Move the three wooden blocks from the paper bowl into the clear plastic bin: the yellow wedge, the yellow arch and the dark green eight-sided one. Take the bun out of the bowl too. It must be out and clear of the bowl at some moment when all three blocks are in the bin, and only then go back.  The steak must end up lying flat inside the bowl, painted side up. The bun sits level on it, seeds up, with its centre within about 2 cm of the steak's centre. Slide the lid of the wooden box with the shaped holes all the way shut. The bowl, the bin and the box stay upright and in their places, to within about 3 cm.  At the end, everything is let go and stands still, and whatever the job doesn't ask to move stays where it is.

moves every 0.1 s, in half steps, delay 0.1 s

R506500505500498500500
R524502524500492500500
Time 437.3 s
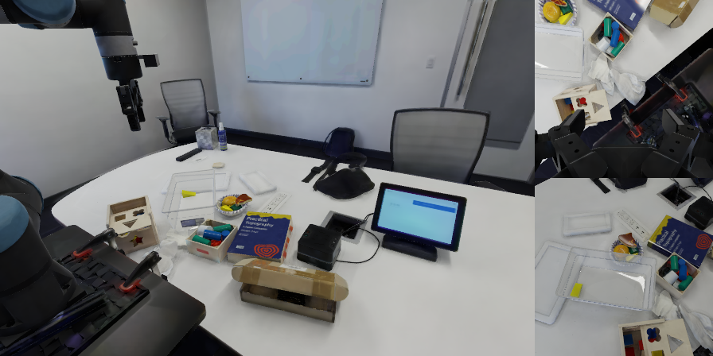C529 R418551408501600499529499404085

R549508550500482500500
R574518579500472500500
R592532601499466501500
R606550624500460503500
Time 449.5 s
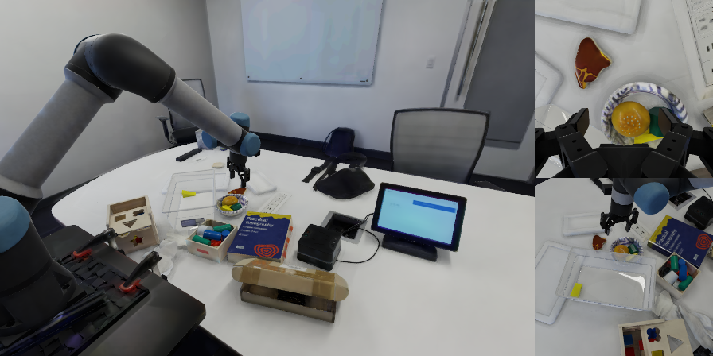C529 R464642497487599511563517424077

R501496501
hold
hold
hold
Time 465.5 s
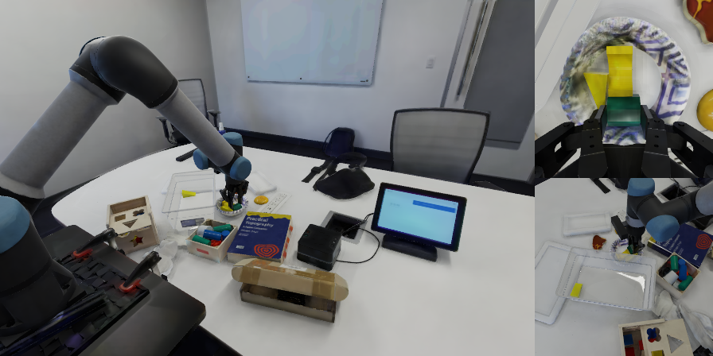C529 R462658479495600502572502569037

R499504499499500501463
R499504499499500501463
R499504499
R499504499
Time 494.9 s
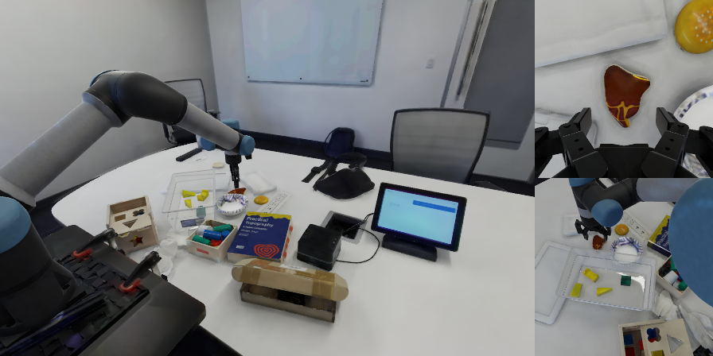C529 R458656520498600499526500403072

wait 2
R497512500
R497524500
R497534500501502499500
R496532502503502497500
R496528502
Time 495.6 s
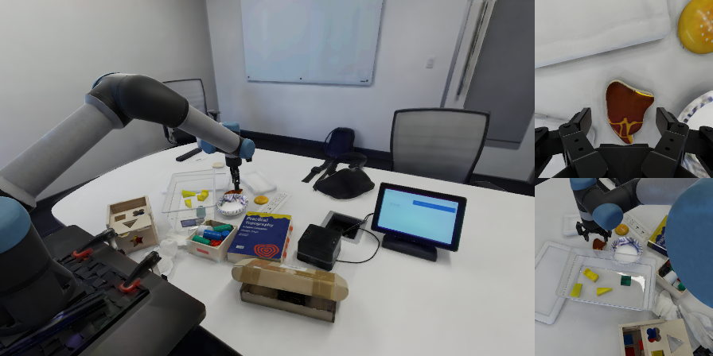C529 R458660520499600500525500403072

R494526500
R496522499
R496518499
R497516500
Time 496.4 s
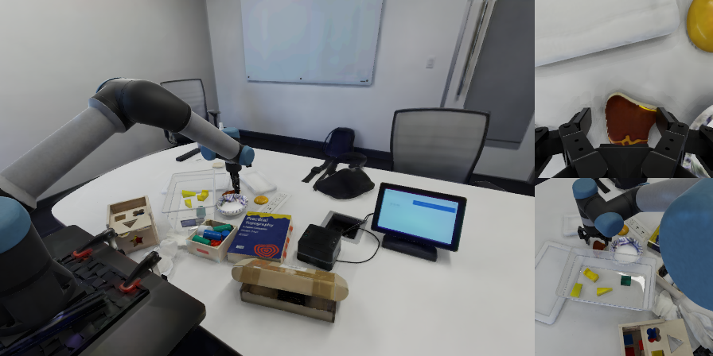C529 R458666520499600500525500403072

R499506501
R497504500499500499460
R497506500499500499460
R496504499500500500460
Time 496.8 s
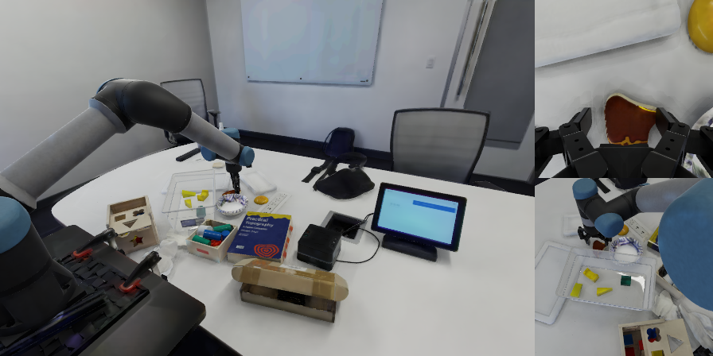C529 R458666520500600500524500403064

R496504502500498500460
R496504502499498501460
R494500500499498501469
R494500500499498501478
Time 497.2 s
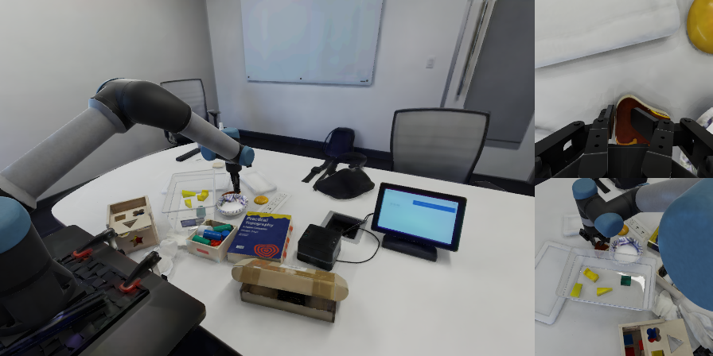C529 R458666520500600500525500403014

R497496500500500500494
hold
hold
R496500502
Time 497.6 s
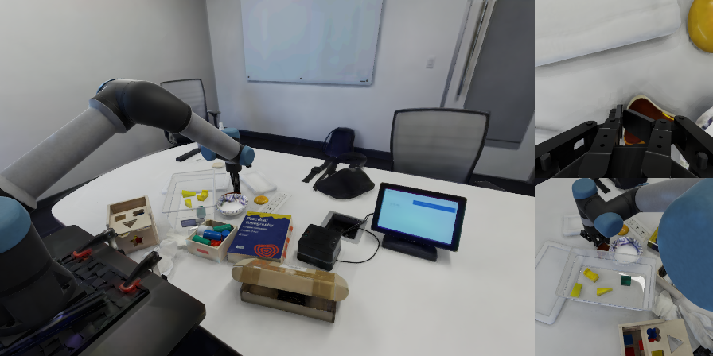C529 R458666520500600500525500403003

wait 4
R499472499
R499446499
R499424477
R498420458
R497426429
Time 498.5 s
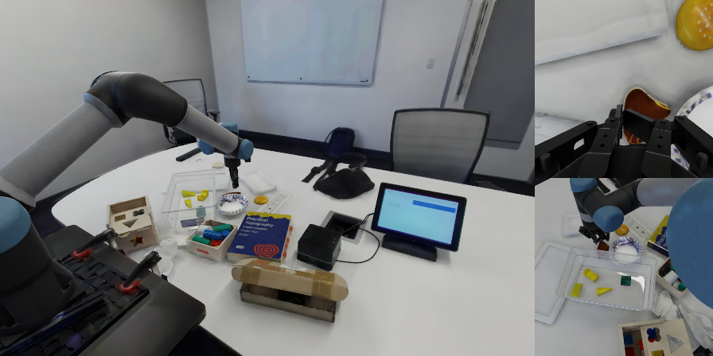C529 R457658518499600499525500403003

R498434422
R499440415
R501438416
R499438415
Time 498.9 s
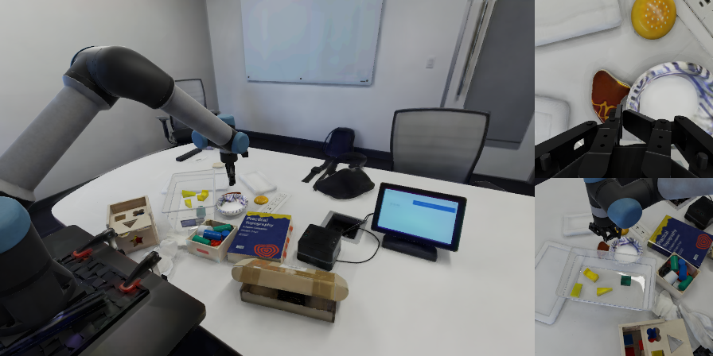C529 R456646503499600499525499403003

R499440415
R500460446
R503480479
R506494500
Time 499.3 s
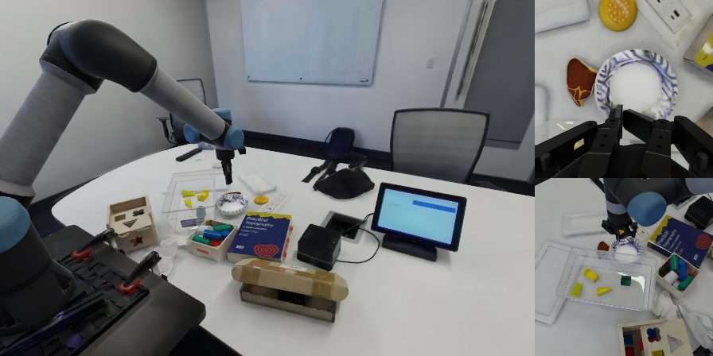C529 R455638491499600499525500403003

R506496500
R503496500
R503496500
R503496500
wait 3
R502506510500492500540
R504514520500484500540
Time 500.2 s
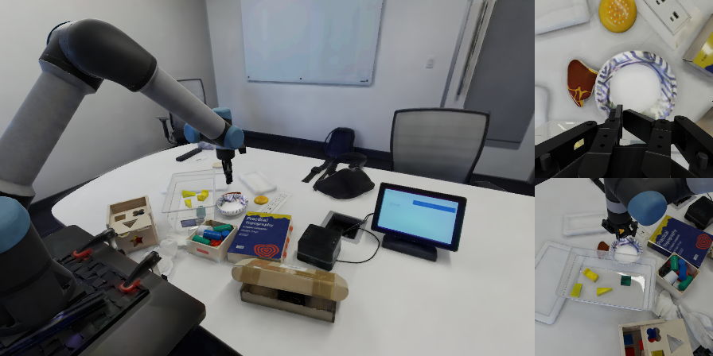C529 R455638491500600500525500403003

R503520527500478500540
R498520523500480500540
R497522521500480500540
R497526524500478500540
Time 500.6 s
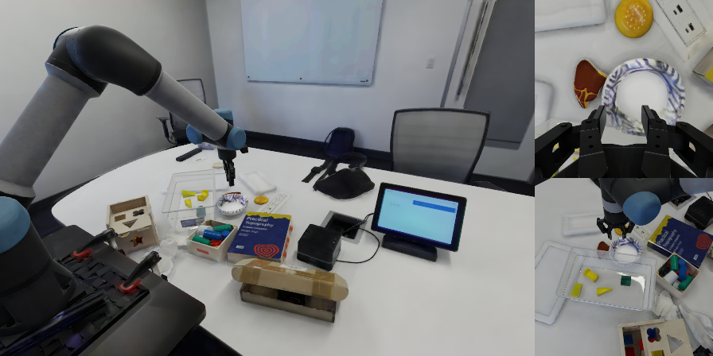C529 R456640495500600500537500407046

R497528527499476501528
R497524524499480501516
R495524523499480501500
R495526523500480500500
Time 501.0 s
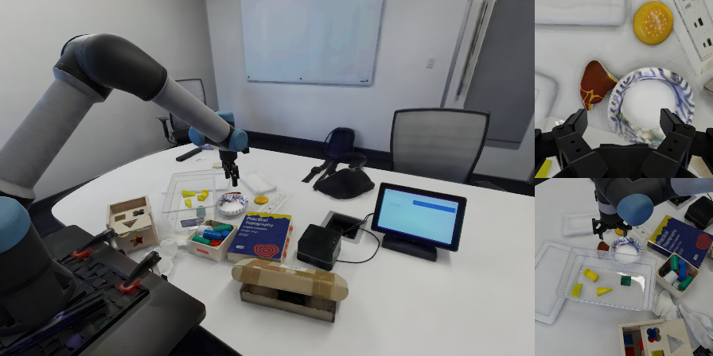C529 R457643499500600500548500413080

R494528527499476501500
R495524523499480501500
R497524524499480501500
R495526523500480500500
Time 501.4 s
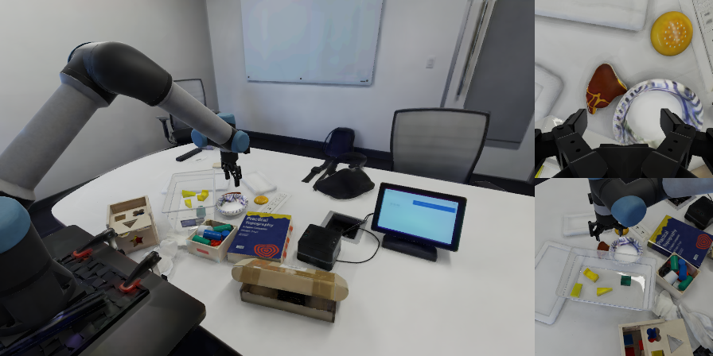C529 R457646504500600500559500420080

R495528526500478500500
R494526522499480501500
R495524520499482501500
R494522519499484501500
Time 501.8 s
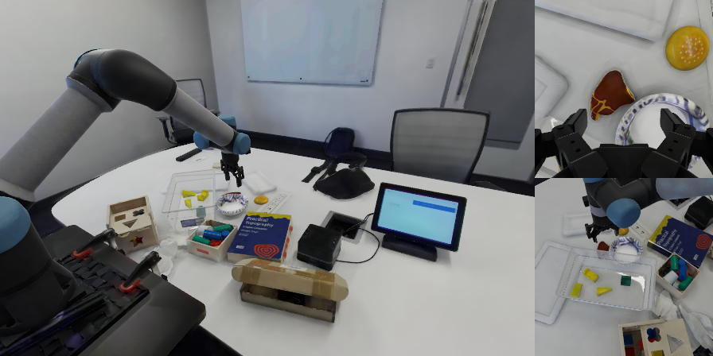C529 R457649508500600500569500428080

R494522519500484500500
R494520516499486501500
R493520513499486501500
R495518512499488501500
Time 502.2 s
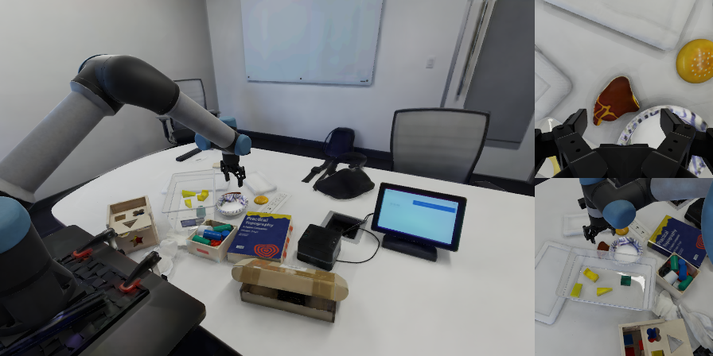C529 R458651511500600500575500434080

R493518510500490500500
R493516510499492501500
R493516510499492501500
R495516509499492501500
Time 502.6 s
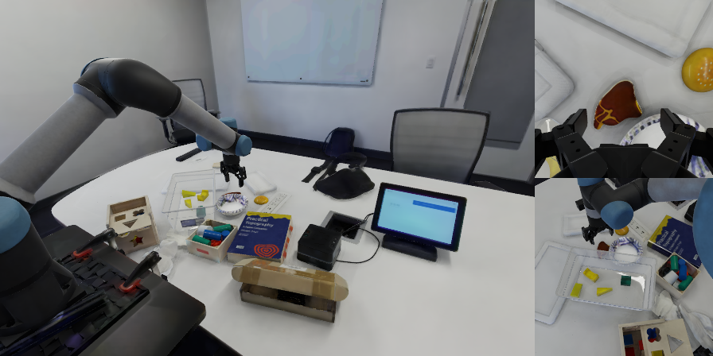C529 R458653513500600500579500439080

R493516507500494500500
R493514507500494500500
R493514507499494501500
R495512506499494501500
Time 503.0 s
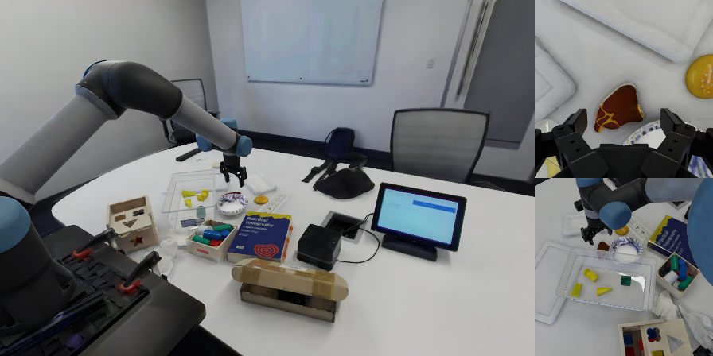C529 R458654514500600501581500442080

R495512506
R493512505500496500500
R493514505499494501500
R493514505499494501500
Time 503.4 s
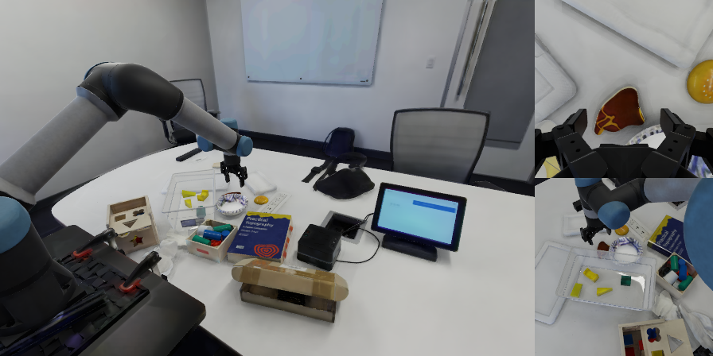C529 R458654515500600501583500444080

R493514505
R493514505500496500500
R493514505
R493512505499494501500
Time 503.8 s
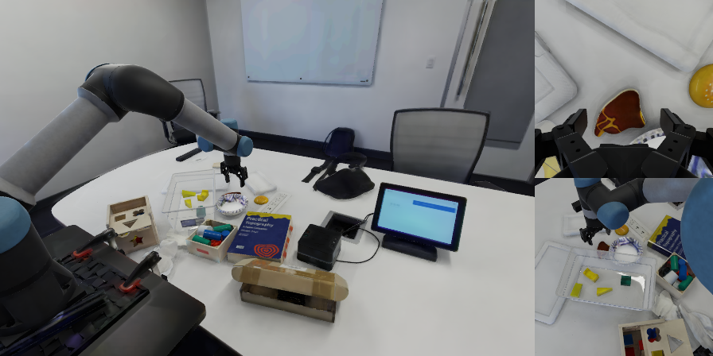C529 R458655516500600501584500446080

R493512505
R493512505499494501500
R493514502
R493512502
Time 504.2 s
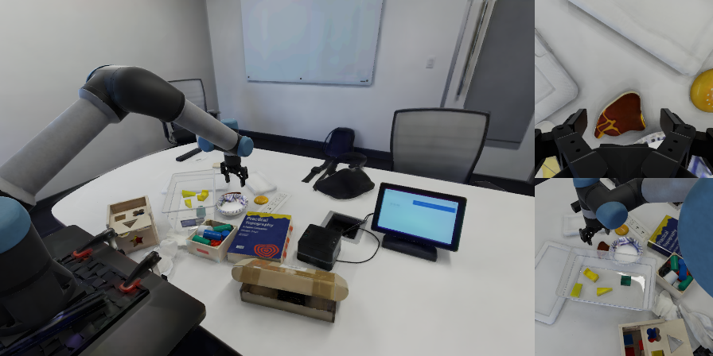C529 R458655517500600500585500448080

R493512499
R493510499
R493510499
R494506500
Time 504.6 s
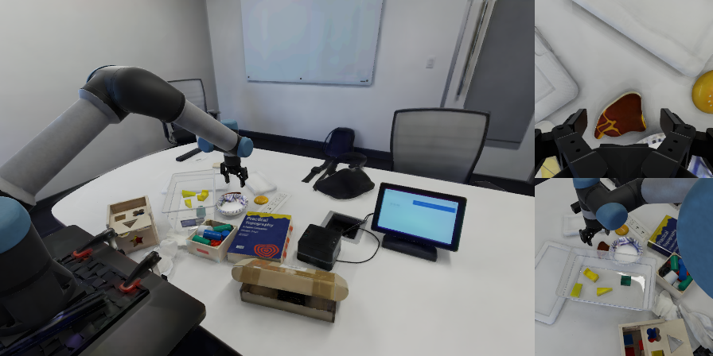C529 R458656517500600500586500449080

R497504500
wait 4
R500504500
R499504499
R499506499
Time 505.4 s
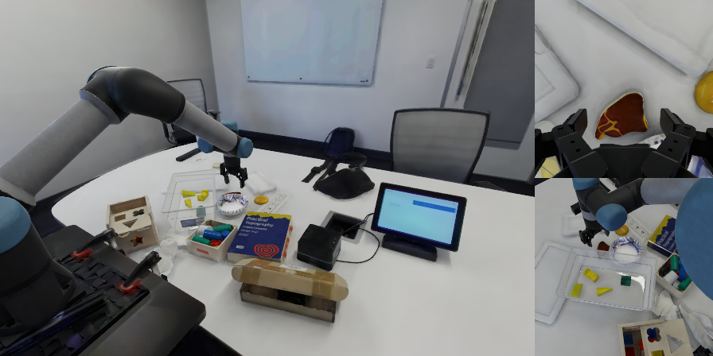C529 R457657517499600500586500449080

R500504500
R500504500
R500504500
R500506500
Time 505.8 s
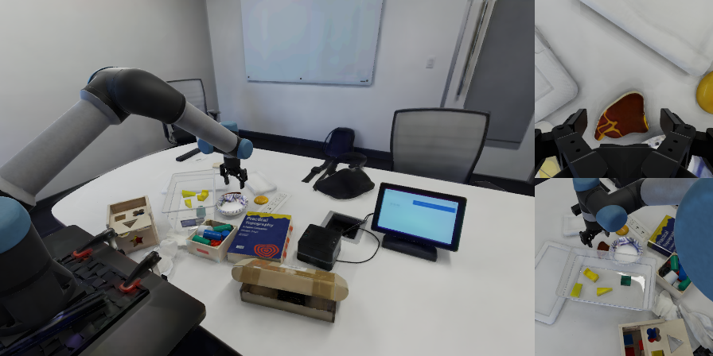C529 R457658516499600500586500449080

R500506500
R500506500
R500504500
R500506500
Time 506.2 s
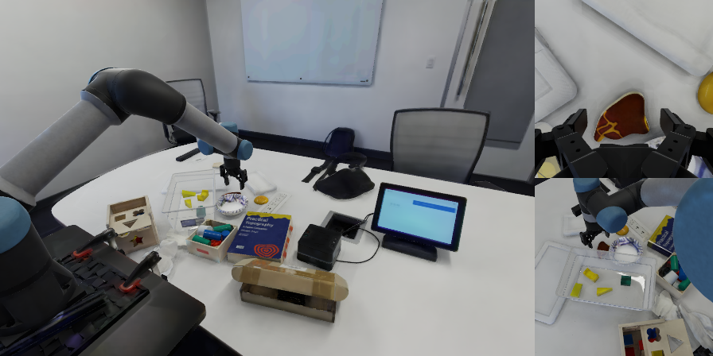C529 R457659516499600500586500449080

R500506500
R499506499
R500506500
R500506500
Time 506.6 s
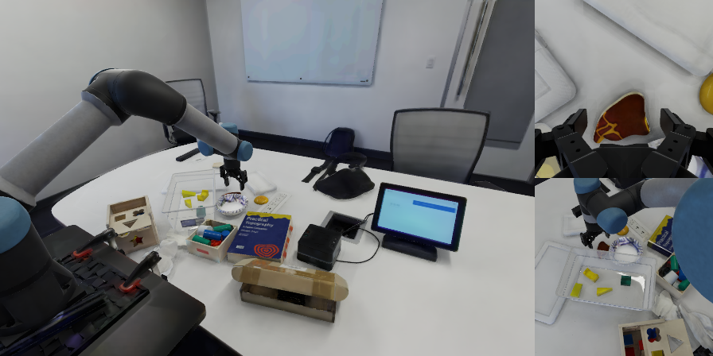C529 R457660516499600500586500449080

R499506501
R500504500
R500506500
R500506500500502500500
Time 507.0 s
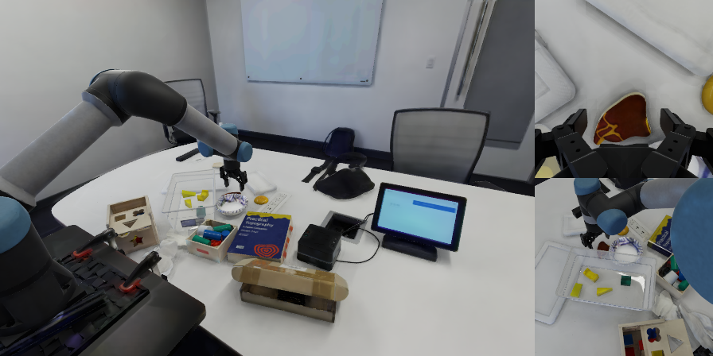C529 R457661516499600500586500449080

R500506500
R500504500
R500506500
R500506500
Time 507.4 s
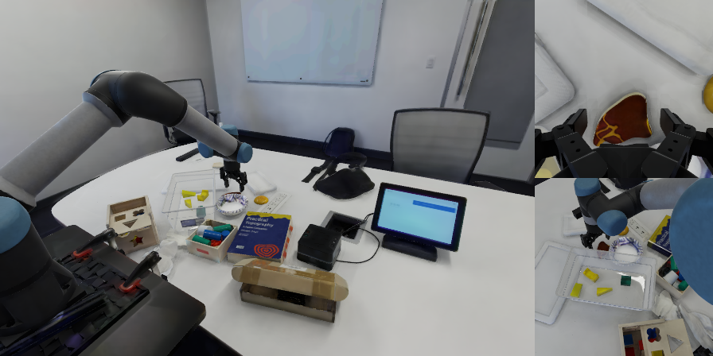C529 R456662516499600500586500448080

R500506500
R500504500
R500506500
R500506500
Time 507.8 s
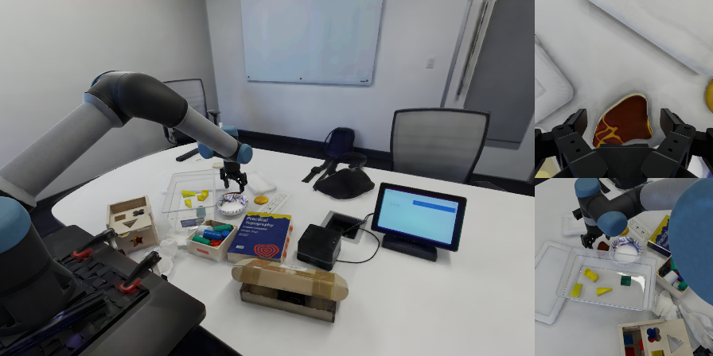C529 R456663516499600500586500448080

R499506499
R500506500
R500506500
R500506500
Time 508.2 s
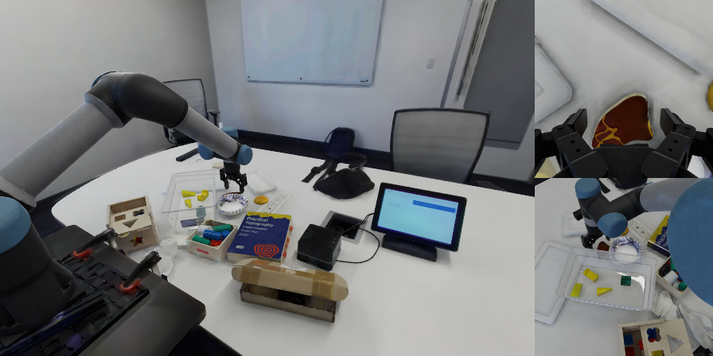C529 R456664516499600500586500448080

R500504500
R500506500
R499506499
R499506499
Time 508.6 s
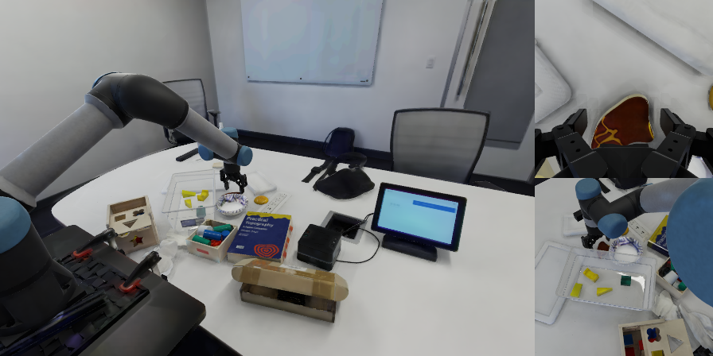C529 R456665516499600500586500448080

R500506500
R500506500
R500506500
R500504500
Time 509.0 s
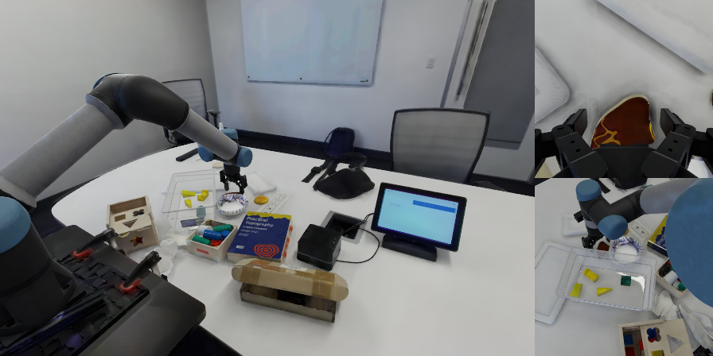C529 R456666516499600500586500448080

R500504500
R500504500
R500506500
R500506500
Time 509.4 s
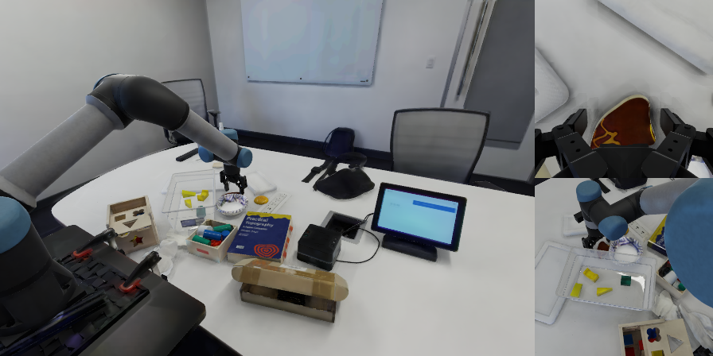C529 R456666516499600500586500448080

R500506500
hold
R501504501
R501504501
